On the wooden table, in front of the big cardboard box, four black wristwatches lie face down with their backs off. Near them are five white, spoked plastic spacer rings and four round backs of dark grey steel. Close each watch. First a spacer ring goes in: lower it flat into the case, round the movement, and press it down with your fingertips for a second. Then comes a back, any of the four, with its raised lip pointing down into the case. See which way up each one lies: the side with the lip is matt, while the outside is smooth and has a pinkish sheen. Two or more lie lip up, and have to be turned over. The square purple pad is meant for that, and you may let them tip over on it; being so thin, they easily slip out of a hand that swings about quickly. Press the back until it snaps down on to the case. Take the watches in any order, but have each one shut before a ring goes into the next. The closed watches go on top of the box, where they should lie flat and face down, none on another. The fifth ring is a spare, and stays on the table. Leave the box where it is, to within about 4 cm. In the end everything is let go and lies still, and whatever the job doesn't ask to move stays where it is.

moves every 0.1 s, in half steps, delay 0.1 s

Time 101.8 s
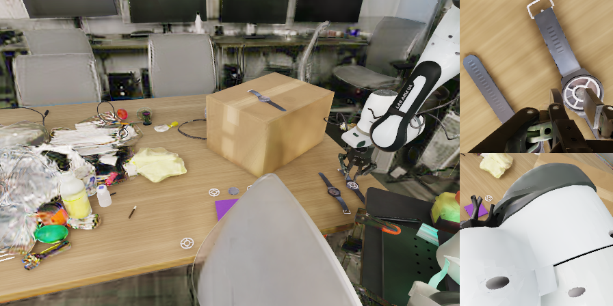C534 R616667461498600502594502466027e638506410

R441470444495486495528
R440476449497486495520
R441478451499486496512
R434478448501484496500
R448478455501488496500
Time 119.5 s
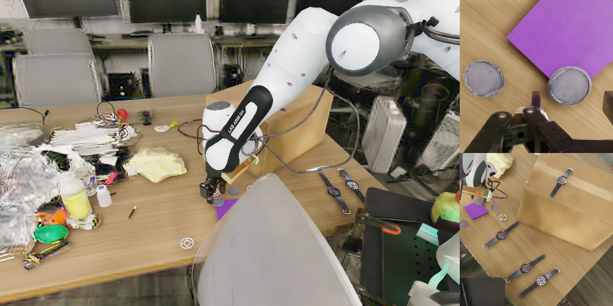C534 R491670434494600504442499419058e560524382

R512496491528500538500
R512498489530500538500
R510496489530500540500
R504498493528500538500
R501504496528502536500
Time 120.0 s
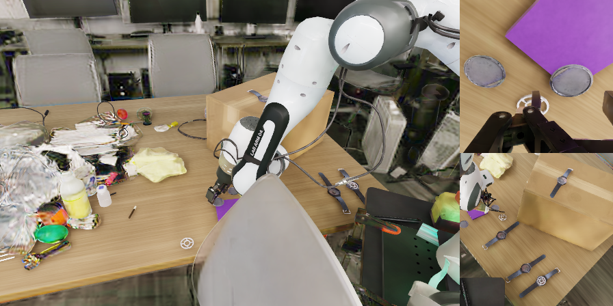C534 R491669433468592523442500418058e560523382

R500518498518502524500
R498528499510502514500
R494532501503502505500
R490530502
R487528505
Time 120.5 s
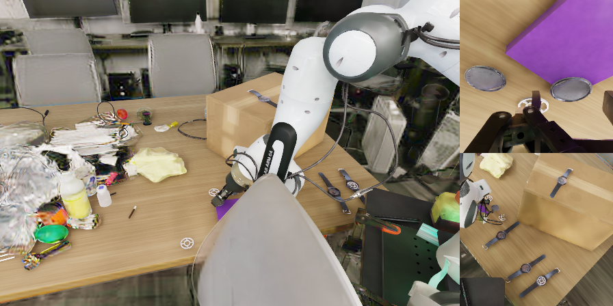C534 R494670432457585531443500418058e559527382

R485526506
R485524506
R485522506
R485520506
R485518508
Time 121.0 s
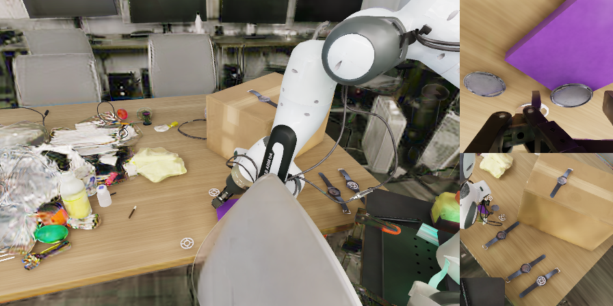C534 R494671432457585531443501418058e559529382

R487516505
R491512504
R494508501
hold
hold
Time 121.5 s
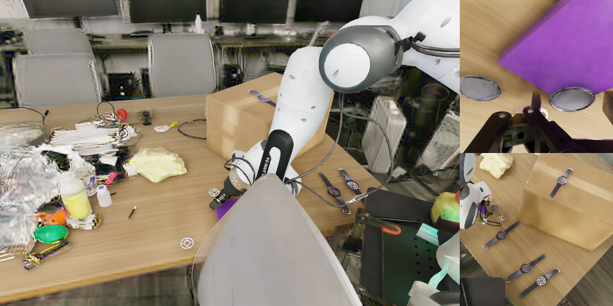C534 R492674433456584531442500419058e558532382

R502496501
R502496501
R504496501
R504496501
R504496501
R504496501
R504496499
R504496499
R501496498
R501496498
R501496498500500500460
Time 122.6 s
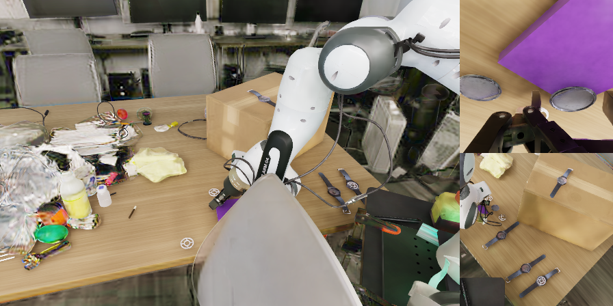C534 R492674433456584532442500419058e558532382

R501496498500500500460
R503496497500500500460
R503498497500500500460
R503498497500500500460
R502498500500500500460
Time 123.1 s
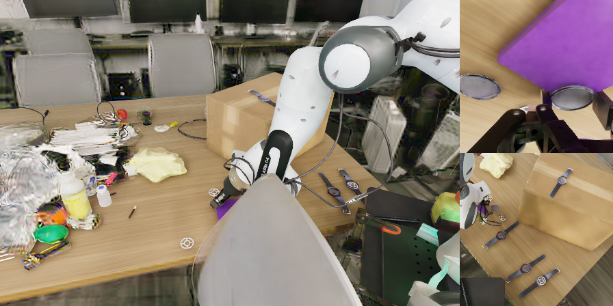C534 R492674433456584532442500419041e558532382

R502472500500500500460
R500444500
R501446498490514500490
R503456495480526501490
R506476490471536499490
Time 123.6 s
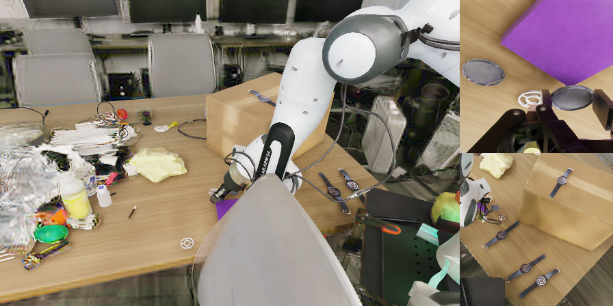C534 R492668433456584532439499421041e559527381

R505490486467540500490
R504498484465542500490
R505502486464542503490
R505502488464542503490
R504500493464542505490
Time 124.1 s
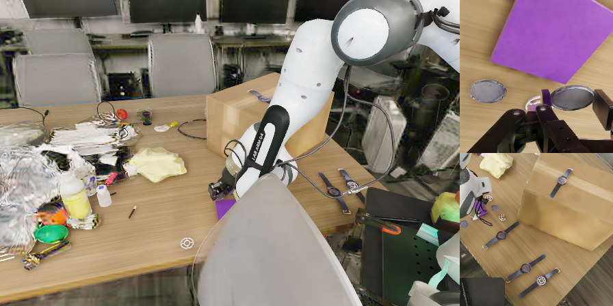C534 R493666432464589527421486441041e561520381

R501498496464544505490
R499498494464544505490
R494498493465544507490
R490498494465544507490
R491498496465544509490
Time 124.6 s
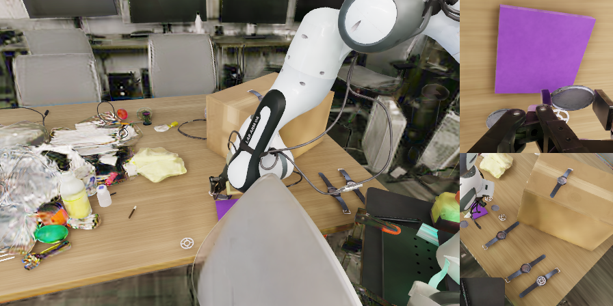C534 R495666430468593520409476466041e563517383

R489498499465544509490
R489496499465544509490
R489496499466544511490
R487496499464544511490
R487496499464542513490
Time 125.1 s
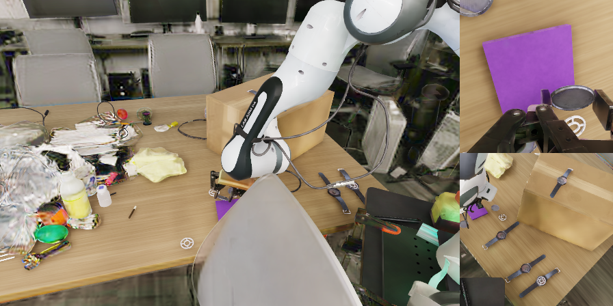C534 R497665428469594512405469498041e566516386

R488494501462542513490
R488494503463542515490
R488492503461542516490
R486492503461542518490
R486494503459540518490
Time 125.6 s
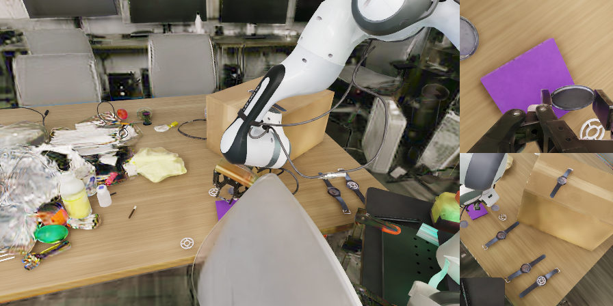C534 R497665426465594501411467530041e572515393

R486496503460540520490
R486500503460540522490
R487502505458538523490
R487502505459536525490
R488498509457536527490
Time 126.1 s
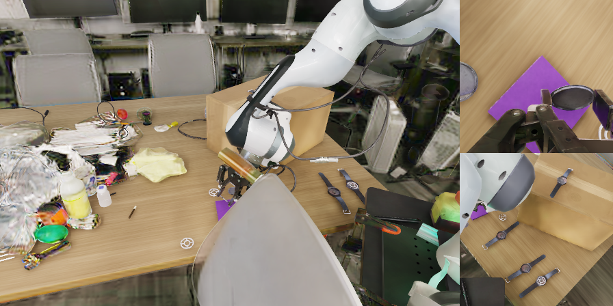C534 R498664424455588488426470560041e584517403

R484496512458534529490
R485494514458532531490
R484492518459530533490
R482492521457528535490
R481490525458528539490
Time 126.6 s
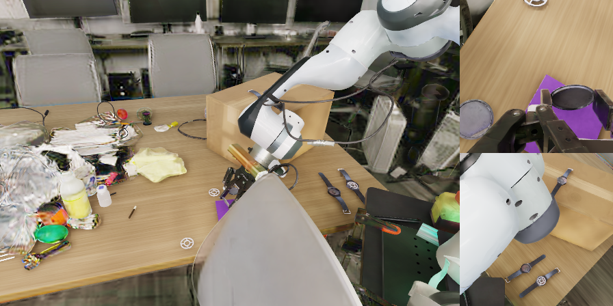C534 R499664420441577476442481579041e598524412

R481490531460528539490
R480488536461526543490
R479488538462524544490
R479490542462524544490
R480492546462524546490
